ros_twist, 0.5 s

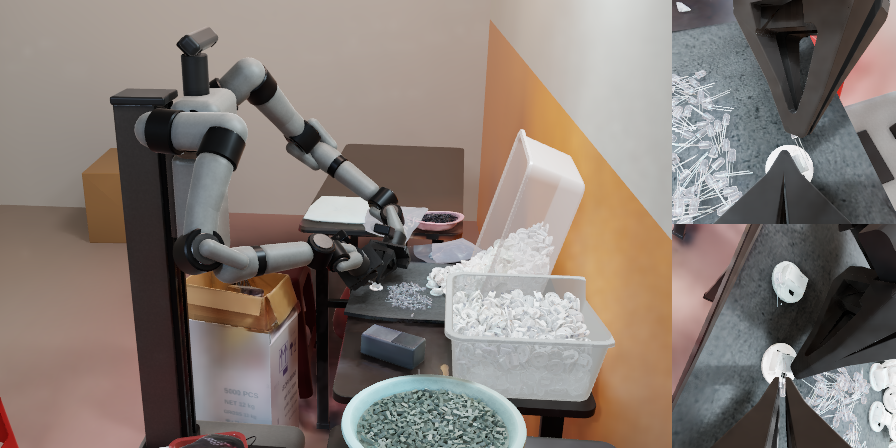R 391 2 43, 29 66 -69, 78 27 57, 3. L 410 29 34, -29 -76 -58, -94 34 2, 0. Camera 471 -1757 830, -9 94 -34, 100 9 0

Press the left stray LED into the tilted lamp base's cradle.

right_twist: {linear: {x: 0.001, y: -0.005, z: -0.007}, angular: {x: 0.00, y: 0.01, z: 0.01}}
right_gripper: {position: 0.000}
left_twist: {linear: {x: 0.000, y: 0.000, z: 0.000}, angular: {x: 0.00, y: 0.00, z: 0.00}}
left_gripper: {position: 0.000}
